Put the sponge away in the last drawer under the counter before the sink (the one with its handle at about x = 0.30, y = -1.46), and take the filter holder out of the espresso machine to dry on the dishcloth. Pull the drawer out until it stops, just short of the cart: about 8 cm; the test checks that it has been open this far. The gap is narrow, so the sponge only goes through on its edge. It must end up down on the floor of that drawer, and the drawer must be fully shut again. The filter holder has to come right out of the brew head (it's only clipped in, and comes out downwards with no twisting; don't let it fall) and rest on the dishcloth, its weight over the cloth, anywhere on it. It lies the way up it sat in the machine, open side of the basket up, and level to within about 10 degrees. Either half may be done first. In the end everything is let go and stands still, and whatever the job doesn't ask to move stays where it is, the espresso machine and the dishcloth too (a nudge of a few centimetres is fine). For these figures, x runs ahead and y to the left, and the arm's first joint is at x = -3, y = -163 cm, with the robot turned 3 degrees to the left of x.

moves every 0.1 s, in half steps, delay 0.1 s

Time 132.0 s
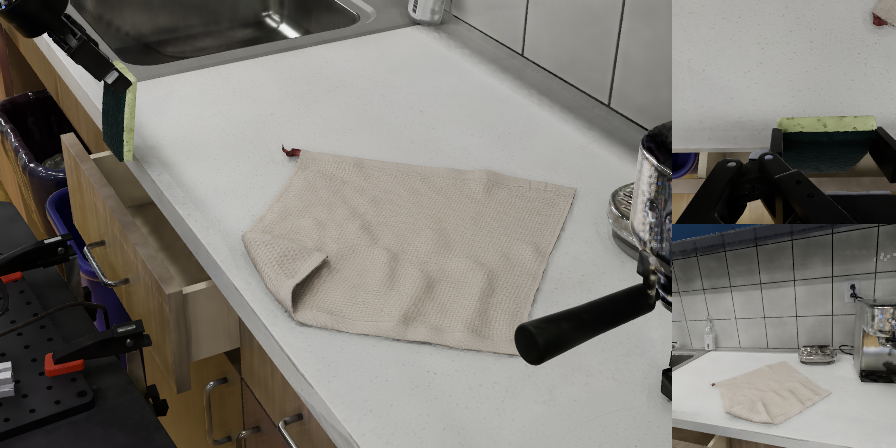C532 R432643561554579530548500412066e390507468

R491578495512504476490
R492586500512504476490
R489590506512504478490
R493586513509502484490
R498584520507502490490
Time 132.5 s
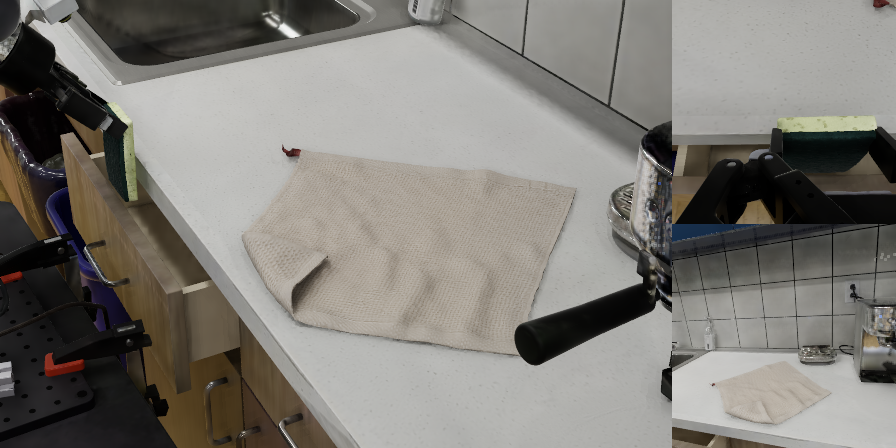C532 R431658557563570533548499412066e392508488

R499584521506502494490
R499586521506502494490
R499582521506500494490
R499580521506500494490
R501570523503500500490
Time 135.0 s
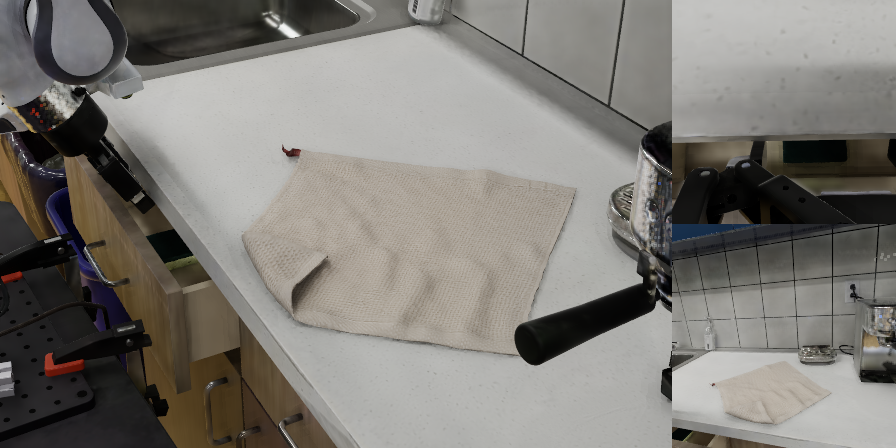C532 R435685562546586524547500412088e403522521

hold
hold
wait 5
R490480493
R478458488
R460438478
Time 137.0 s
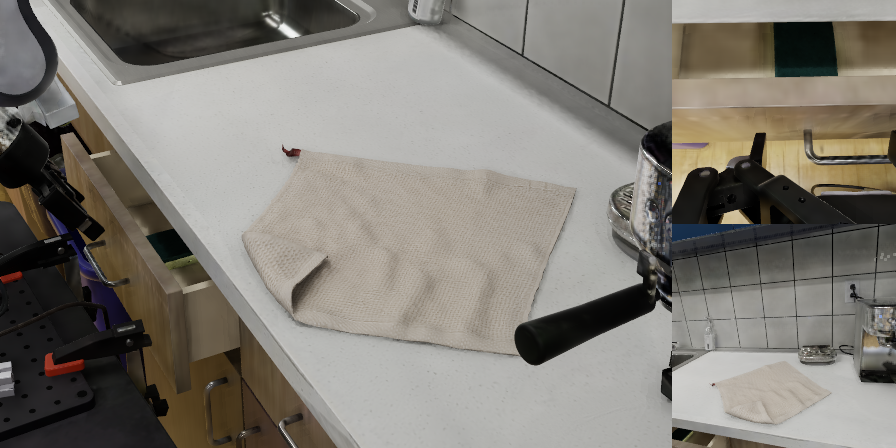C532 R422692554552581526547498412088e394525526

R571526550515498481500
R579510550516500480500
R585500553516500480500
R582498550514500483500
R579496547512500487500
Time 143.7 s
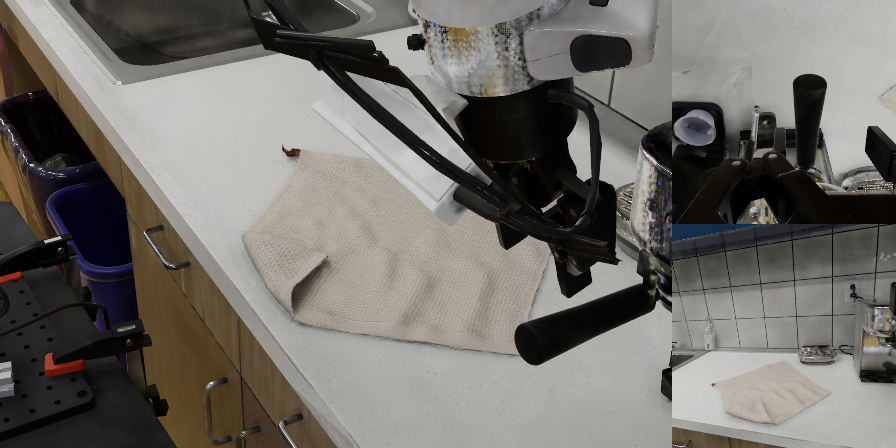C532 R537606406526595517448499586062e427517467

R533492520503496491500
R532492519503496491500
R524494515501498493500
R516496509
R510498504
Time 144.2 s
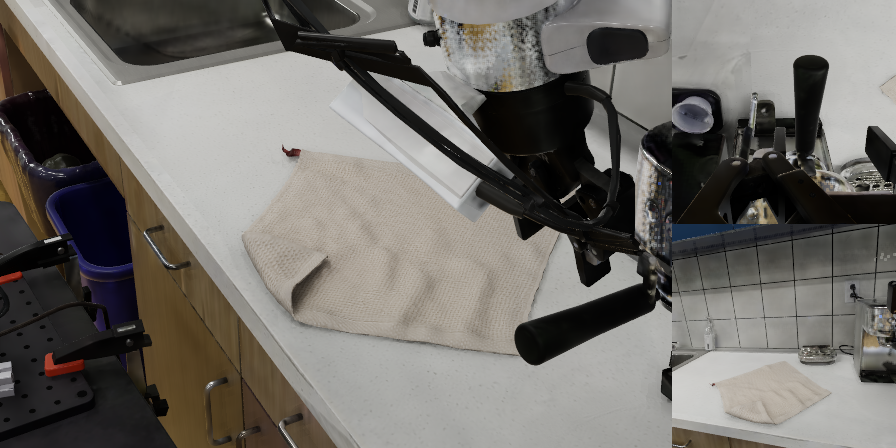C532 R541605409528594519447499585062e428518468

R504500501
hold
hold
hold
hold
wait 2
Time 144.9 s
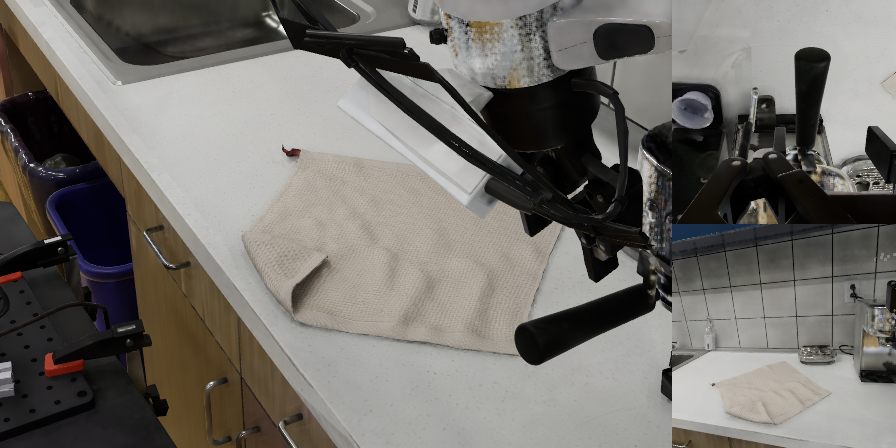C532 R542605409529594518447500585062e429518468

R496502499
R496502499
R497502500
hold
hold
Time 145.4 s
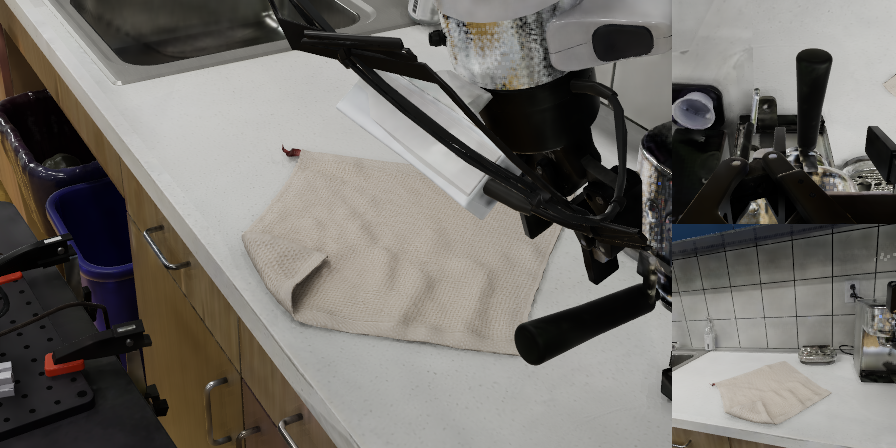C532 R542605409529594518447500585062e429518468

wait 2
R516518509
R532536519501498501500
R549558527
R563576529
R561576522
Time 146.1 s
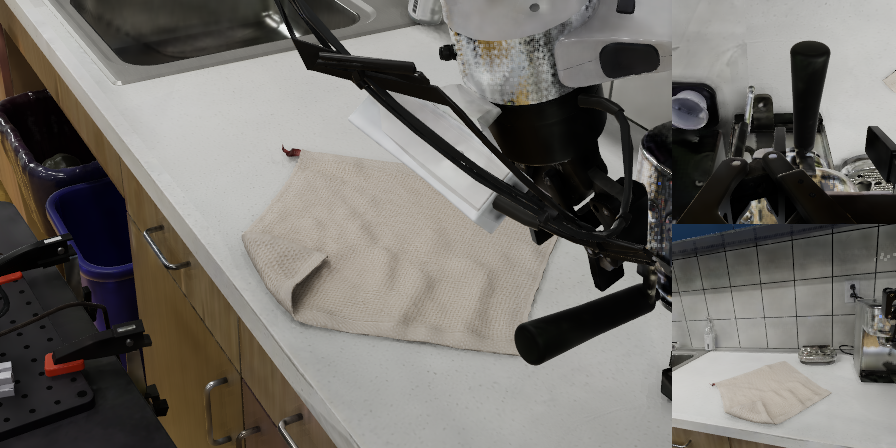C532 R545611413529594519447499585062e432520469

R554572516
R543560507
R534550502
R527530498
R521514495
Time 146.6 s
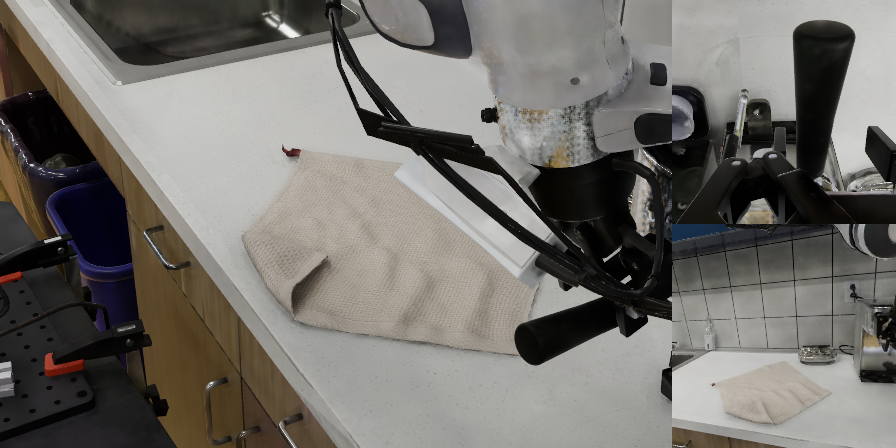C532 R551623417528594518447499585062e439525471

R517502494
R514496494
R514496494500496497460
R510498495501496499460
R507502498501498499460
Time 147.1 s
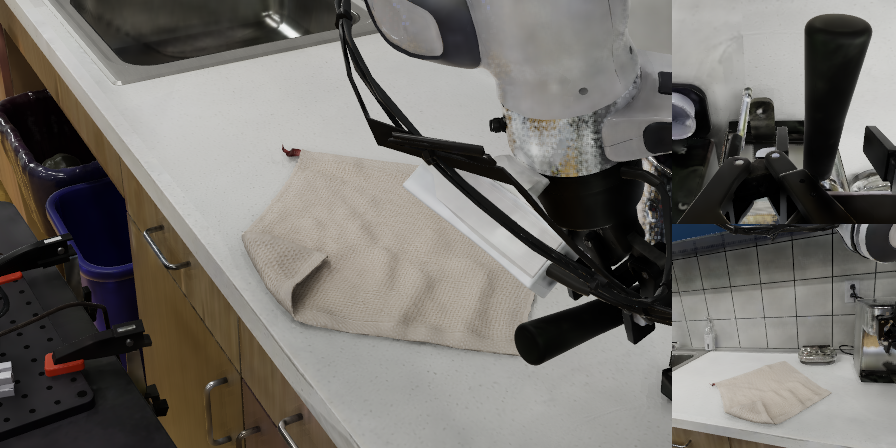C532 R553623416529594518447500585054e441526471

R504504501501498501460
R500504503501498501462
R500502503501500501471
R499500504501500501475
R499500504501500501475
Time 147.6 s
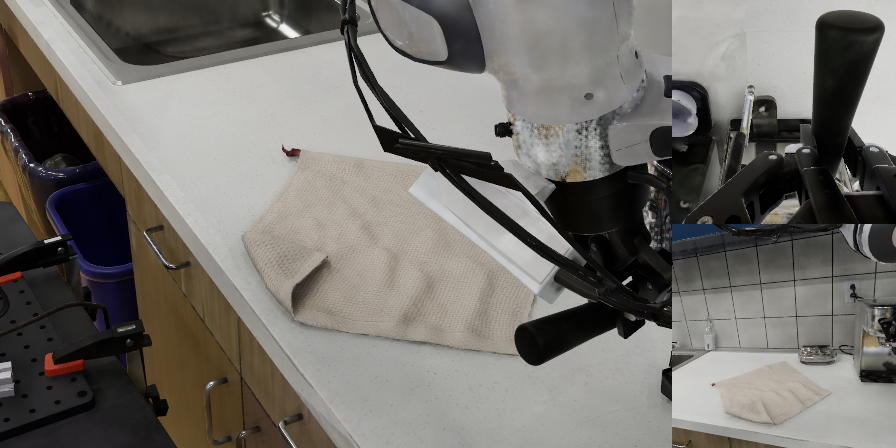C532 R553623415529594518446500584025e441527470

R499500504501500501475
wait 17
R500510503
R500520503
R500530503
R500540503
R500546503
R500552503
R500554503
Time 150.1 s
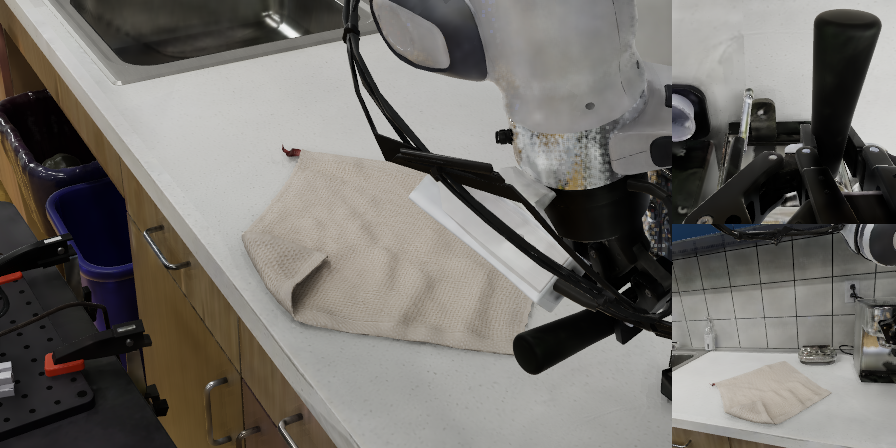C532 R553626416528594519447499585025e443528470

R501552501
R500542500
R501528496496496496490
R501508482494498494490
R502494474494500492490
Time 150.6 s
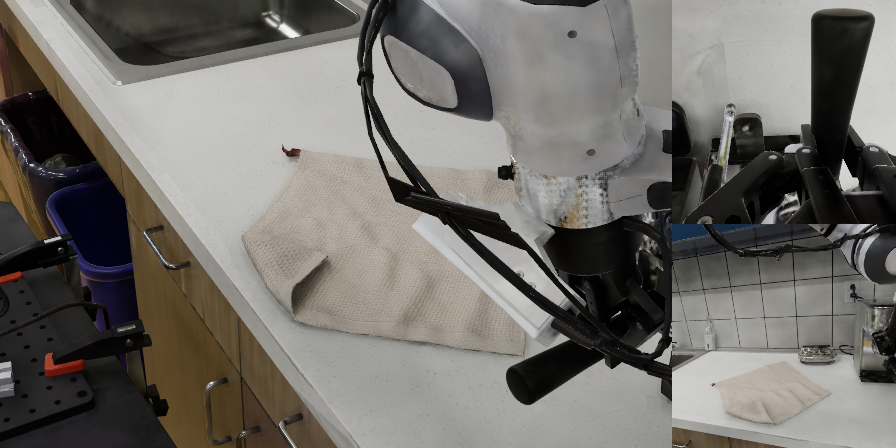C532 R553634419525594521446495584025e445531471

R502488472493500490490
R502486472493500490490
R499488475494500492490
R497490483497500494490
R494492494
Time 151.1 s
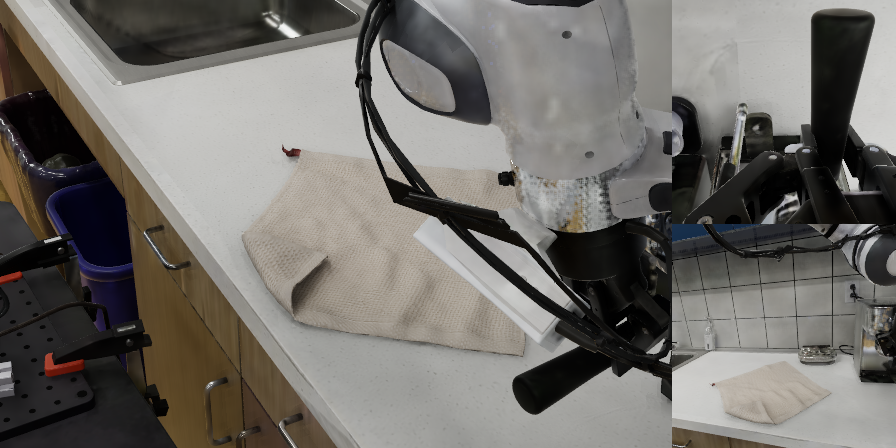C532 R554633416528594518446499584025e445531470

R496496502
R497498506
R499500507
R500502506
hold
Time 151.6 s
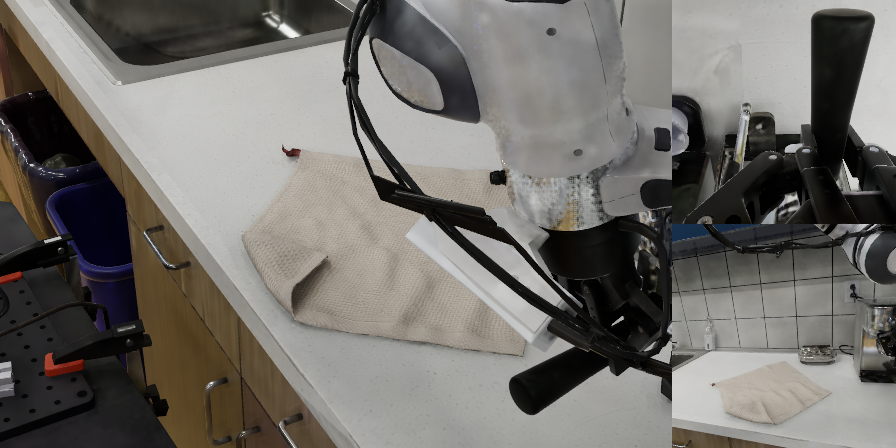C532 R553632416529594519446500584025e444529470

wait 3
R479508496496500504490
R456516497495500509490
R424518530493500510490
R400514562493500510490
R385508601493500510490
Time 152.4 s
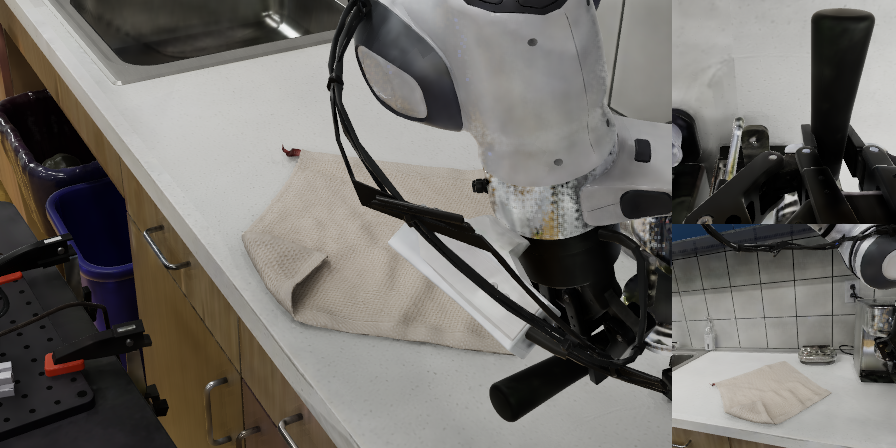C532 R547636418526595517446500584025e440526472

R376500625495500509490
R381498646496502507490
R385498656499502507490
R403502667500502506490
R420506669
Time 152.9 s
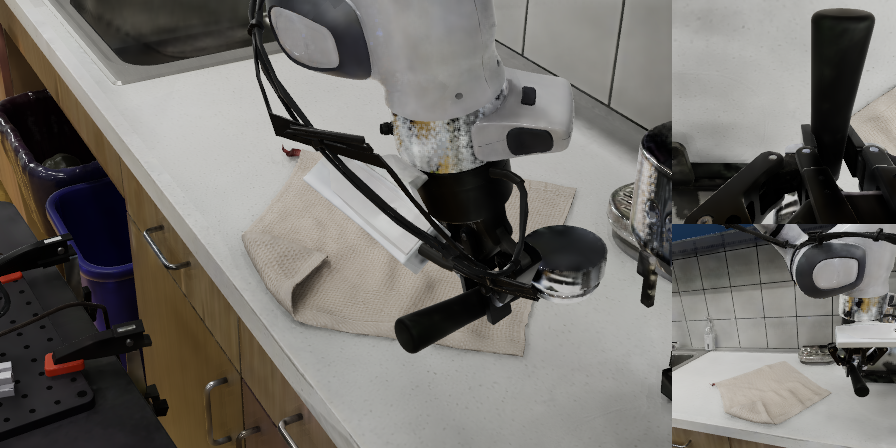C532 R531638441522597514445501583025e426516477

R445512671499504504490
R466520669
R488528667
R504536664496504502490
R516542658496506502490
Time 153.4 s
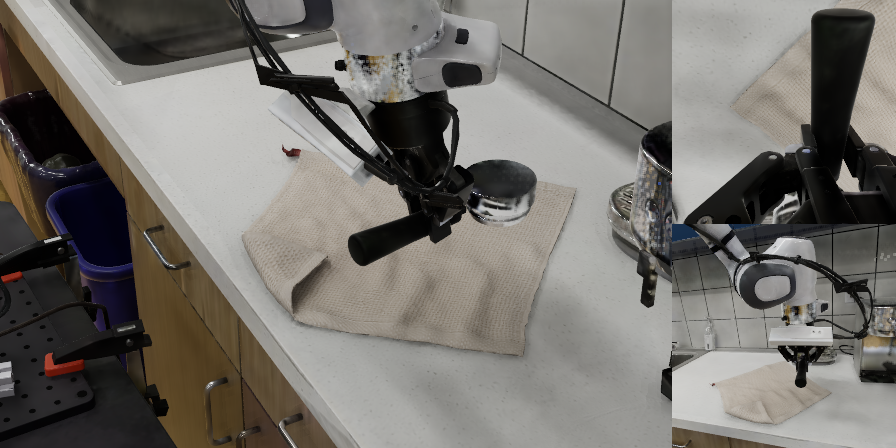C532 R523641480521597516444499583025e415512481

R527548655496506502490
R532556643496508502490
R538562635494508503490
R535576602493508502490e566548582
R529588574493508502490e568554573
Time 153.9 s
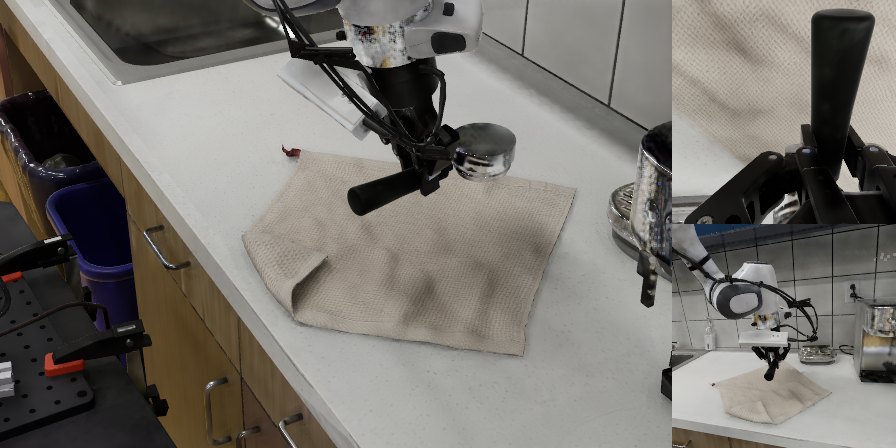C532 R523649510520597516443498582025e419515491

R524590539494508500490
R520586514496508502490
R524568498496506502490
R527554492
R527536492
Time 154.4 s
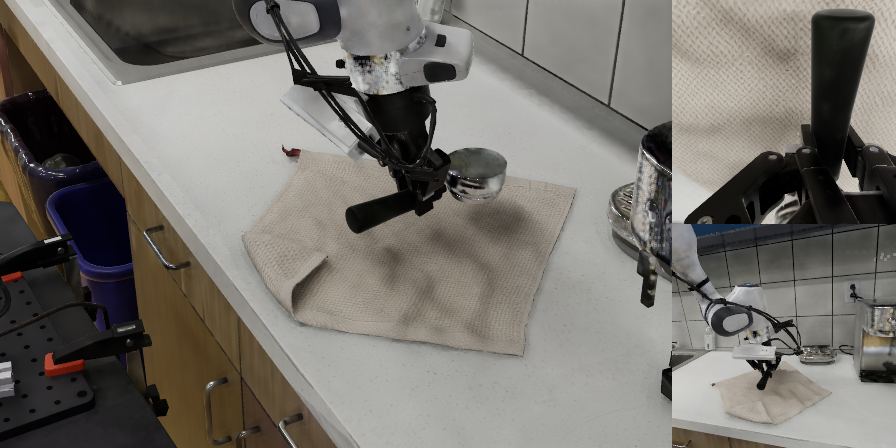C532 R522661516520597514445499584025e426520499

R525524494
R524516495
R523512497
R520512497500502500535
R517514497500500500535
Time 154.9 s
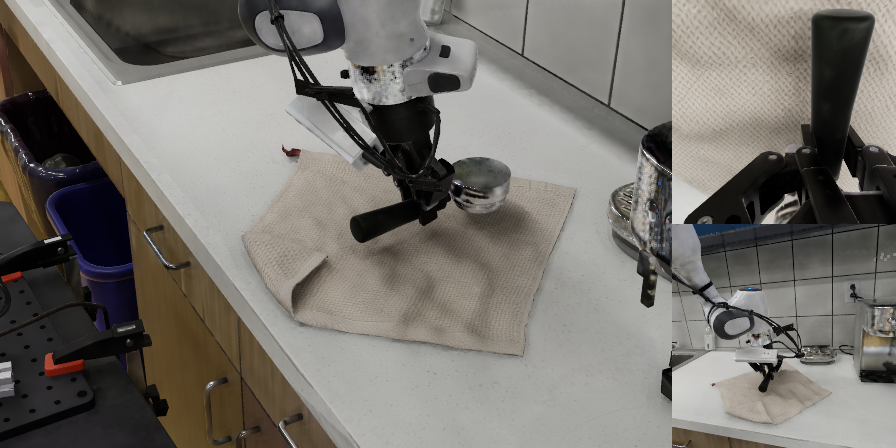C532 R524663516520597513446500584025e428522500

R511512497499500501535
R504510498499500501526
R499508499499500501517
R494504500500500503507
R494500500
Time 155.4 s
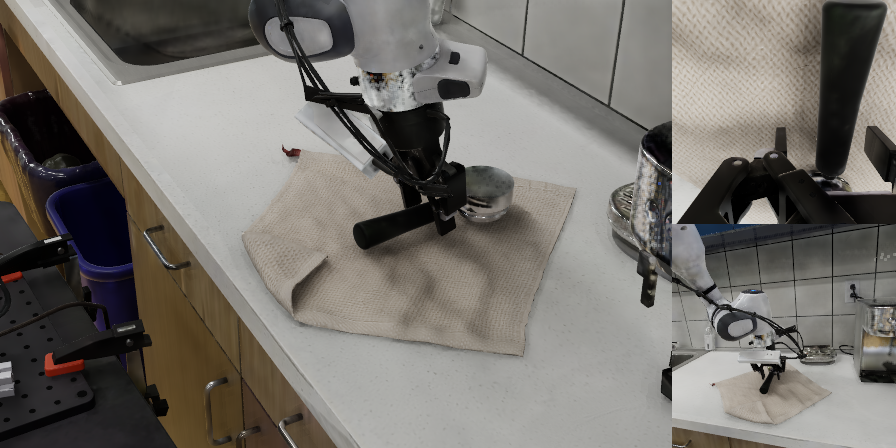C532 R526664515521597513446500584061e430524501

R496496502
R496496502
R496496502
R496496502
R496496502
R496496502
R497496500
R497496500
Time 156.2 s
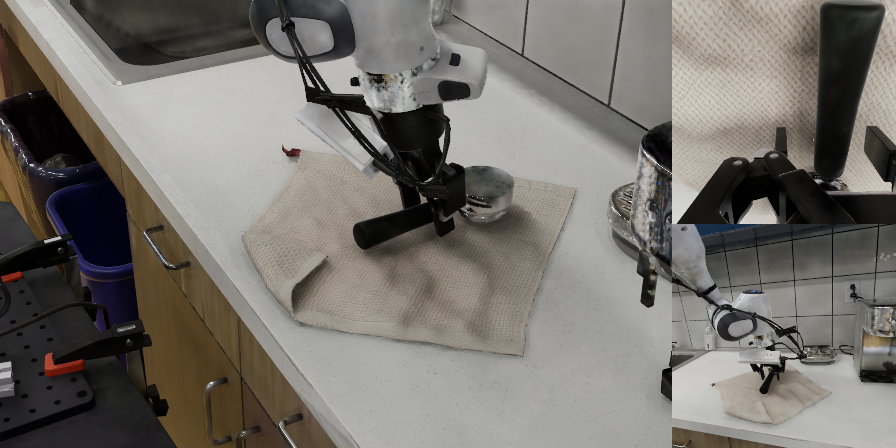C532 R526665516520597513446500584061e430524501

R499496499
R499496499
R499496499
hold
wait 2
R496502499
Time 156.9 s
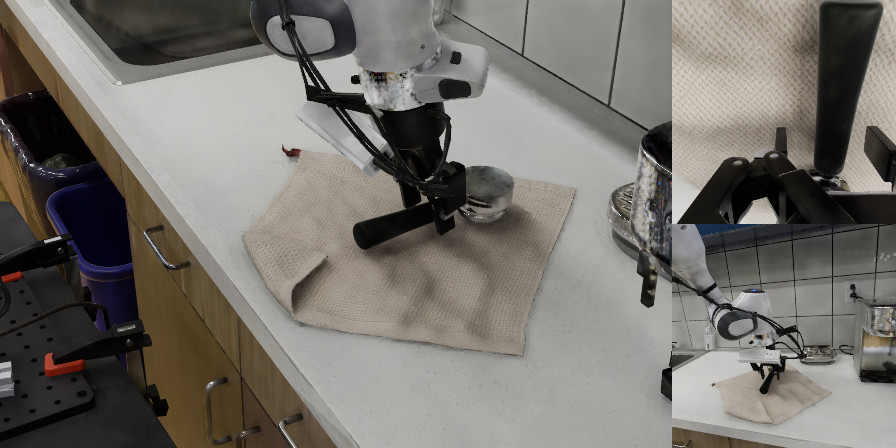C532 R526664516520597513446499584061e430523501

R496502499
R496502499
R496502499
R496502499
hold
R494472497499500499528
R491442495499500499528
R478402488501500499525
R463372484503500500515
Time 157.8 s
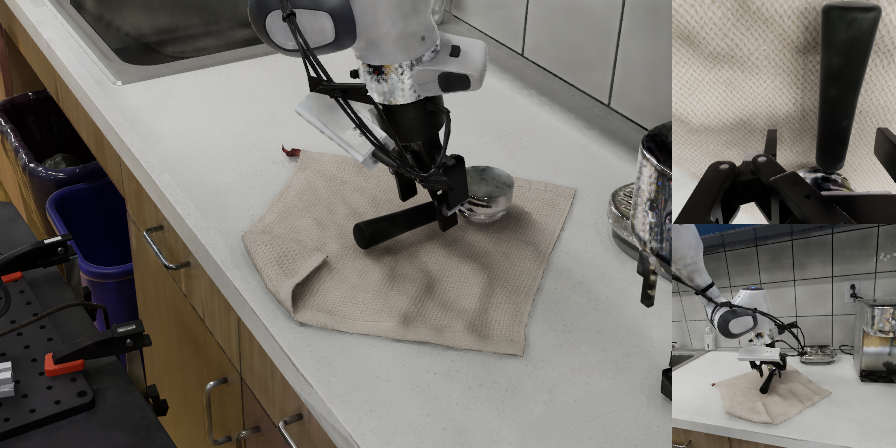C532 R526659514520597511446502584082e426520498

R450366477506500500506
R440372476
R441400480507500501500
R449424487
R466454495
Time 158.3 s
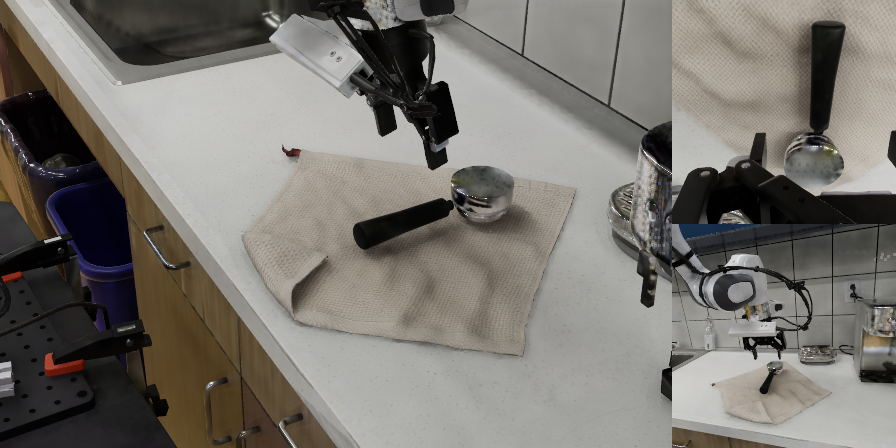C532 R520640510520597511446501584088e413511486

R482476502
R493492504
R502498504
R506500503
R508498500
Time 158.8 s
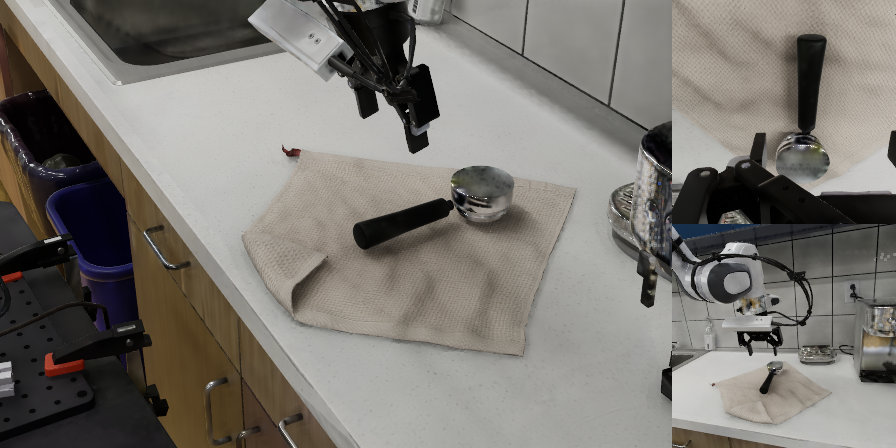C532 R515636510519597514446499584088e407509479

R508498497
R508498497
R507498498
R508498500
R507498501
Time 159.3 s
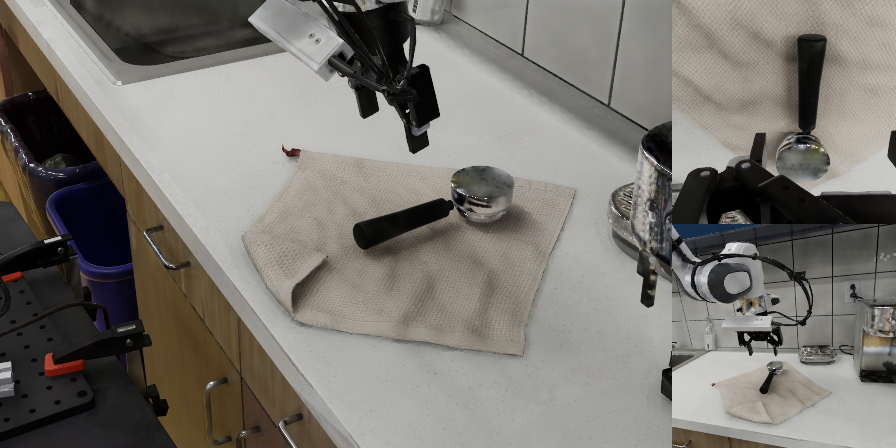C532 R516635509520597514446499584088e407509479

R506500500
hold
hold
hold
hold
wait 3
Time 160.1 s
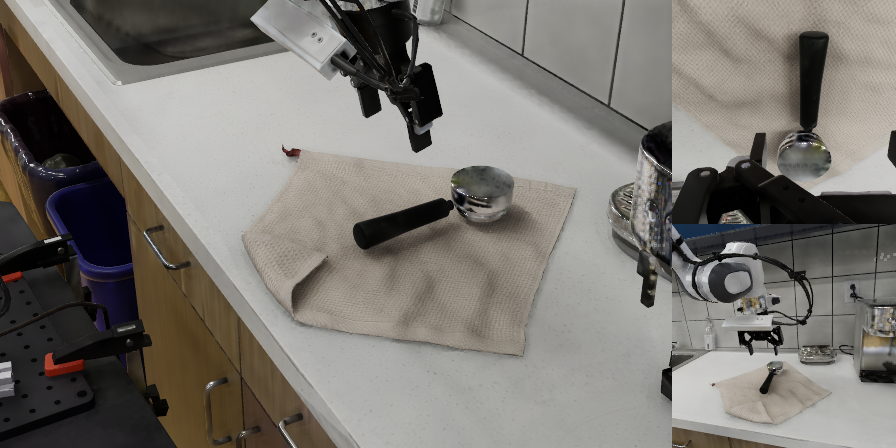C532 R516635509520597513446500584088e408509480

hold
hold
hold
hold
hold
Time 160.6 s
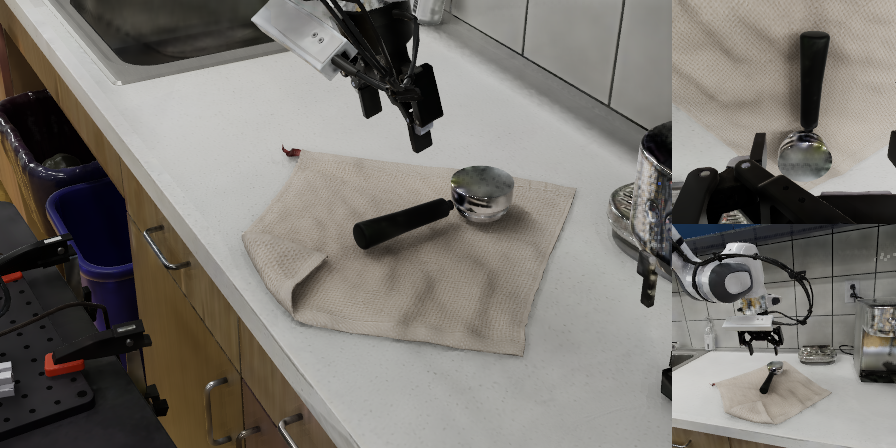C532 R516635509520597513446500584088e408509480

hold
hold
hold
hold
hold
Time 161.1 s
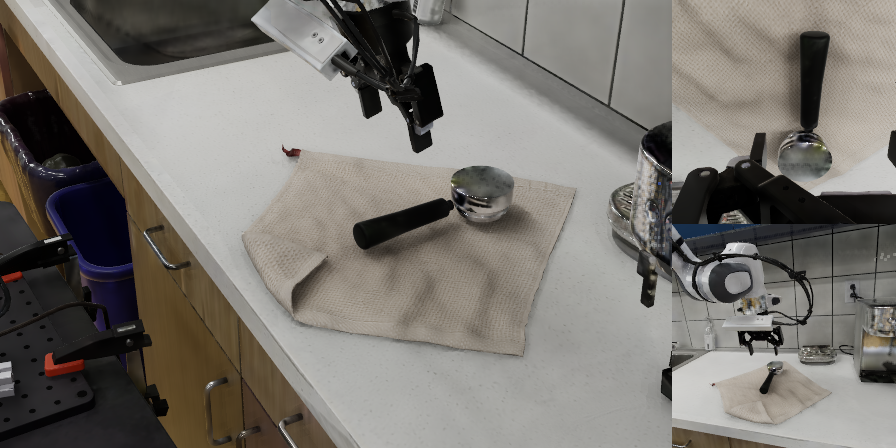C532 R516635509520597513446500584088e408509480

done
